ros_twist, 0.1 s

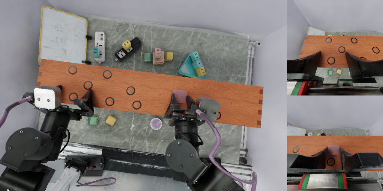R 327 -108 389, 94 -6 -33, -7 -100 -3, 44. L 343 215 387, 93 -9 -35, -10 -100 0, 91. Camera 298 8 853, 7 -1 -100, 2 -100 1

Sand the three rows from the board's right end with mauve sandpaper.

right_twist: {linear: {x: 0.002, y: 0.066, z: 0.002}, angular: {x: 0.01, y: -0.03, z: -0.01}}
right_gripper: {position: 0.029}
left_twist: {linear: {x: 0.000, y: 0.000, z: 0.000}, angular: {x: 0.00, y: 0.00, z: 0.00}}
left_gripper: {position: 0.092}
